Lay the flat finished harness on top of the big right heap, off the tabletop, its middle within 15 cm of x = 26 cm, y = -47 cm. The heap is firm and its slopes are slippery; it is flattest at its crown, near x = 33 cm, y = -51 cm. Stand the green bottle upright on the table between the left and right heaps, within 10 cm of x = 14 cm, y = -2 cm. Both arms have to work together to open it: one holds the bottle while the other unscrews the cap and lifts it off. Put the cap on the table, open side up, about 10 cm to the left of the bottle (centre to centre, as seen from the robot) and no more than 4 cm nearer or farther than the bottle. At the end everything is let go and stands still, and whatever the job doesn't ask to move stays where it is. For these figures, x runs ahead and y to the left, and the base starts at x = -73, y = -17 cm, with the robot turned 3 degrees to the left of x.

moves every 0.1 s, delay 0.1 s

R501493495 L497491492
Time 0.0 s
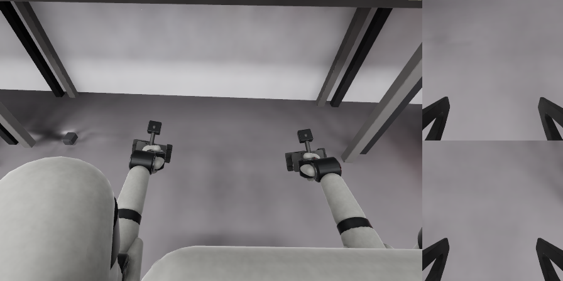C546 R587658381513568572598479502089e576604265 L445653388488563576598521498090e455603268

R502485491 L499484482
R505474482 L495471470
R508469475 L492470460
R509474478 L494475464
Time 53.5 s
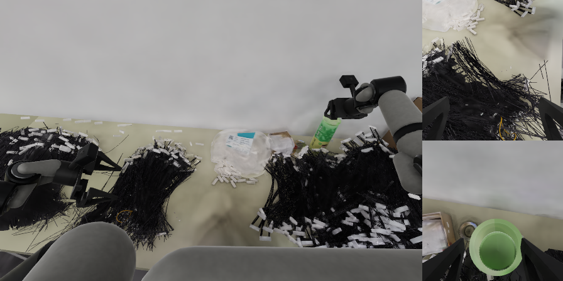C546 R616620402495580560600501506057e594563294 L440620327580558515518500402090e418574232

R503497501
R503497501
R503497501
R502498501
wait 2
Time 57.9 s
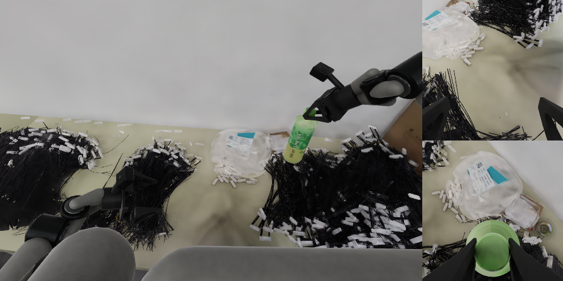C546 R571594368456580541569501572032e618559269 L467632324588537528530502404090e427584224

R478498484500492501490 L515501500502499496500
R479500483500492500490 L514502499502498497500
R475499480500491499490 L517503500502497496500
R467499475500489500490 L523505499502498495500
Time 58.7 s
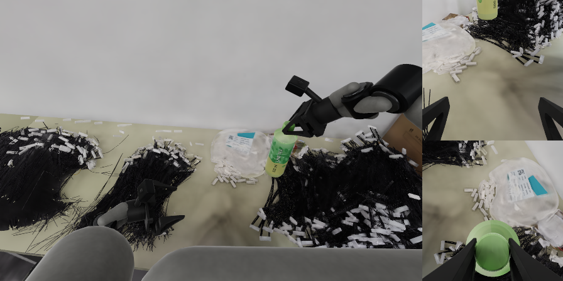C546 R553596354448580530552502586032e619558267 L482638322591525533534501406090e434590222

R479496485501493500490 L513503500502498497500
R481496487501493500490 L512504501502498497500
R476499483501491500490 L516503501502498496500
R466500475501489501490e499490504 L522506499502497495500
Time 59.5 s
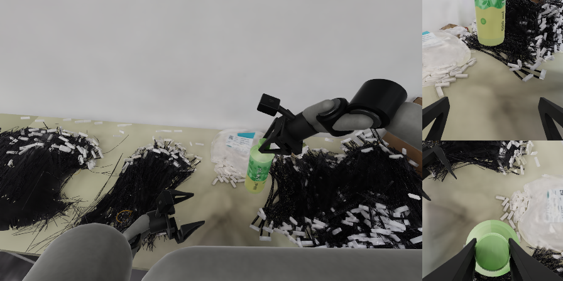C546 R535599341443580520534501594032e618555269 L494643320591515539539500408090e442596221

R472513479499492502490e495500505 L510502500501499497500e500500505
R475515484501493502490e495498505 L504501502
R483514491502495500490 L502498502
R491506497502497500490 L501498502
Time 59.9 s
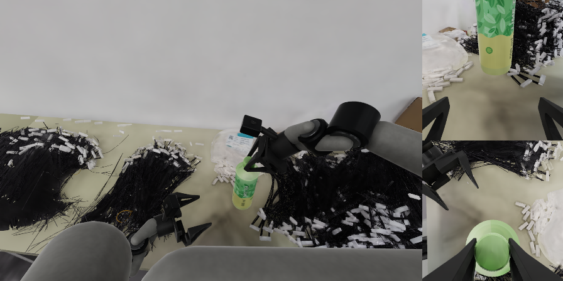C546 R525608332440579512524503597032e616556270 L498644319591511540540499408090e443597222

R490504497 L500499501
R489506495e498494505 L500498502
R490508494500498501490e498492505 L500498502
R493504496 L500498502
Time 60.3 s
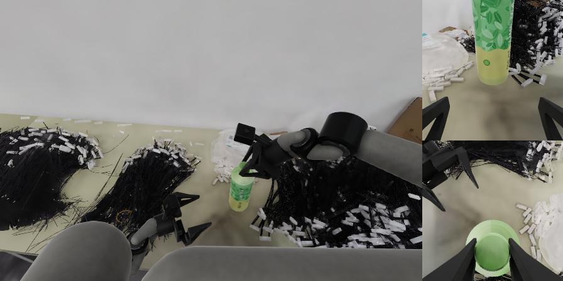C546 R523613331441580512522502598032e615557271 L498644319591512540540500409090e443597222

R494499501502498501490 L500498502e493496504
R493500498501498501490 L500498501e493495505
R494502496e499492504
R494503495500498501490e499491505 L498499500
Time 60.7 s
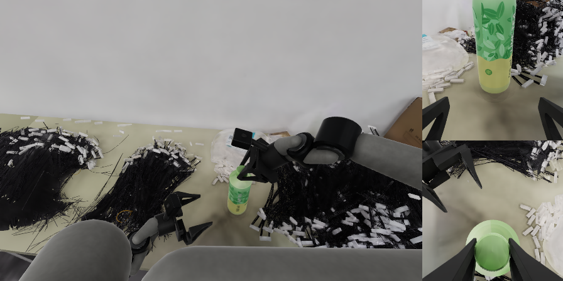C546 R521615331441580512521501598032e615557272 L499644320591512540540500408090e442596223

R494500498
R495497501
R496497500
R496496499e499495503
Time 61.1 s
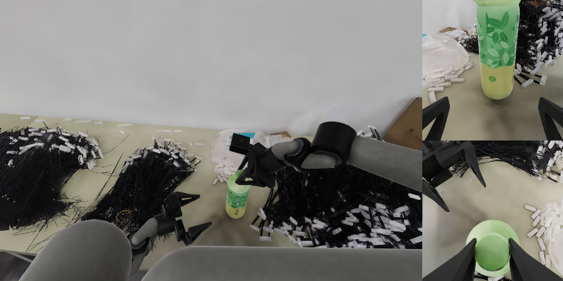C546 R520617329440580510520502598032e614555273 L499644320591512540540500409090e442596223

R497496500
R498495501
R497495499
R497496499
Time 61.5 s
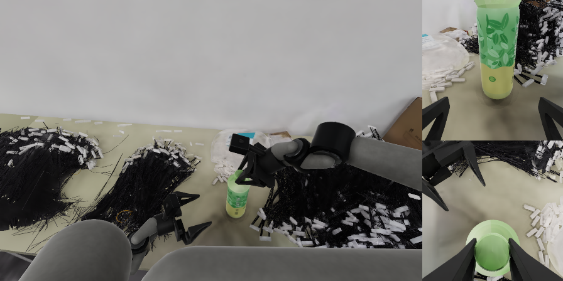C546 R520617330441580511519501598032e614554273 L498644320591512540541500409090e442596223

R498496500
R499497500
R499497500
R499498500
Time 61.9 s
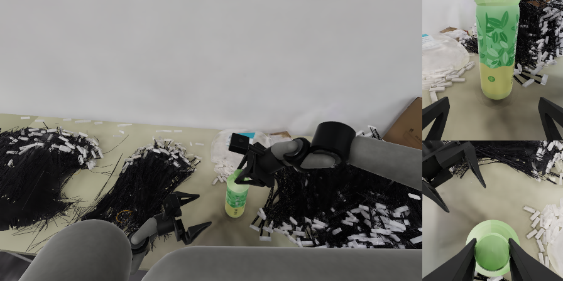C546 R520617329440579511519501598032e614554273 L498644320591512540541500409090e442596223

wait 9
R500501499
R501503499
R501505499
R501506500
R502507500e499493503
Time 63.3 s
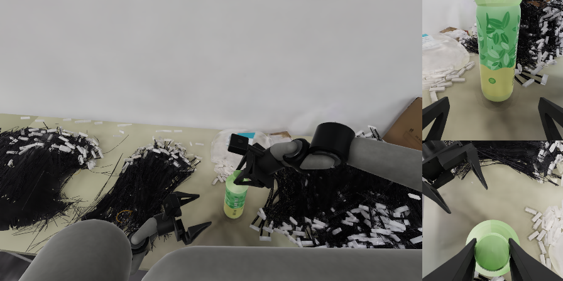C546 R519617329439579510519502598032e614554273 L498644320591512540541500409090e442596223

R502506500e499492503
R503503502
R502502504
R502504503
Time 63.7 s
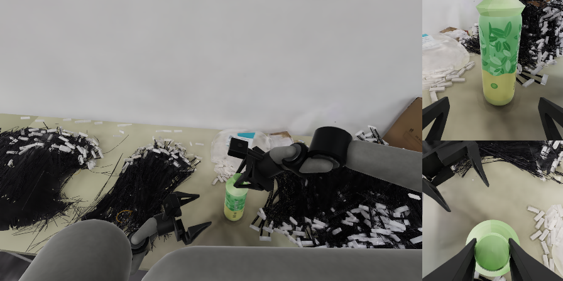C546 R519619328439579510518502598032e614553274 L498644320591512540541500409090e442596223

R502505502
R502506500
R502507500e499495502
R503508500e499495502
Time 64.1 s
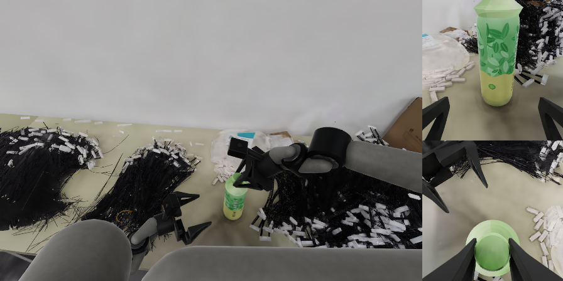C546 R519620329439578510518501598032e614554274 L498644320591512540541500409090e442596223

R500500500500500500490
R500500500
hold
R502502500
R502502500
R502502500
R502502500500500500522 L506500502
R501501500500500500522 L511501505
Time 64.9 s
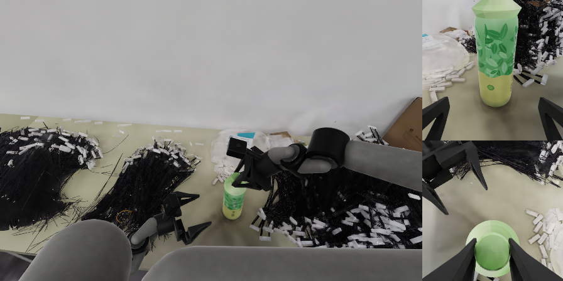C546 R518620329438578511518501598032e613553275 L498644320591512540541500409090e442596223

R501501499499500497519 L523504509500500499500
R502501499499500494500 L531505513
R501500500500499496500 L521502510
R501498502500499493500 L520501512
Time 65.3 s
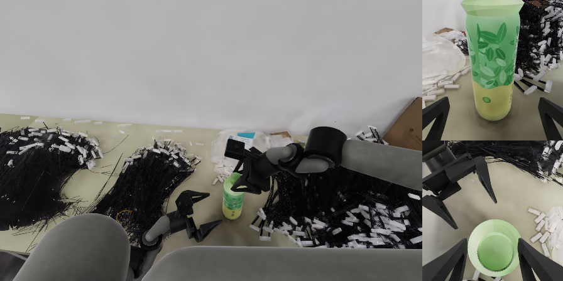C546 R518620329440580510517501599051e612552276 L507646323591510540540500408090e446599227

R503500500499499489500 L523505513
R500498500499498491500e490490515 L524503511
R500497501499498491500e490490514 L520501509
R503499502499499490500 L517503508
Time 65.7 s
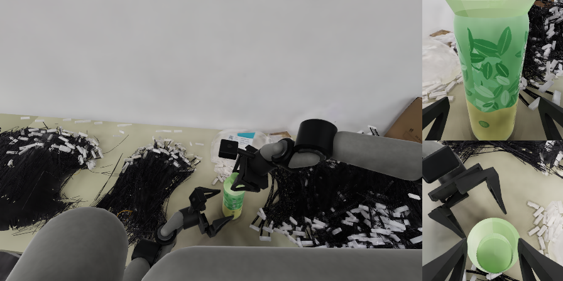C546 R518620329451587508515500599051e609551280 L515647326591510540540500409090e451602230

R499497501499499492500 L516503508
R500499499498499494500 L515501506
R501500500499499495500 L511501506
R502500499499499497500 L507500504
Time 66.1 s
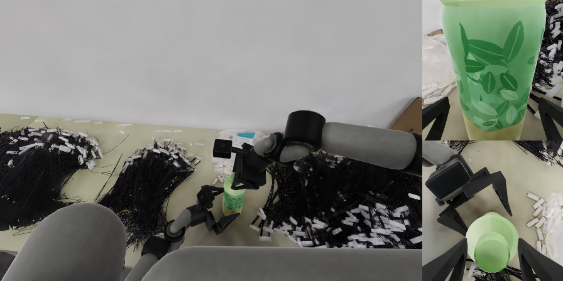C546 R518620329459591506514499599051e606549285 L520649329591510541541501409090e454604233

R502500498499499495500 L507500503
R503500499499499491500 L508501502
R501499500499499490500 L509501503
R499497501499498492500 L508501504
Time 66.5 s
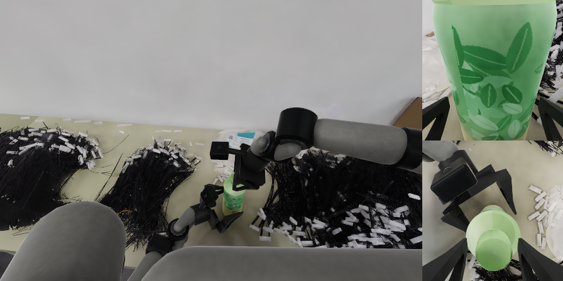C546 R519620329467594505513500599051e603548288 L523649330591510541541501409090e456604234

R501498501498498488500 L506500503
R503499500497498483500 L504499501
R499496500498497483500 L502500500500499500460
R497494501499497485500 L502500500500499500460
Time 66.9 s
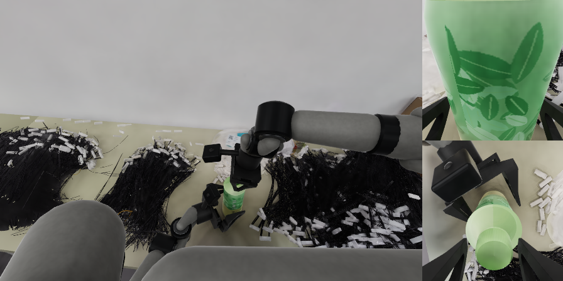C546 R520621328486599501511501599051e595545295 L524650331591510541541501409082e457605235

R499496502499498489500 L502500499500500500460
R500497501499499493500e482483510 L501499499500500500460
R501498501500500496500e491487505 L501499499500500500460
R501498502 L501499500500500500460
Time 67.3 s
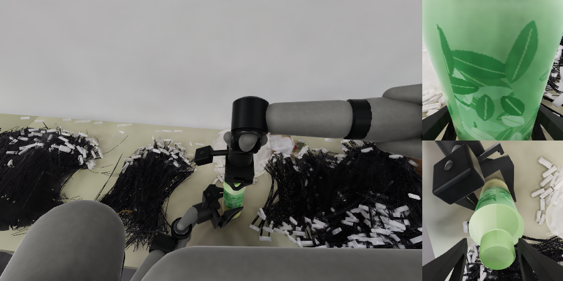C546 R520620328500600498509502600051e586541300 L524650331590510541542501409064e457605235

R501499502 L501498500
R502499501
R502499501 L500498500
R502499501
hold
R501498503
R501497505
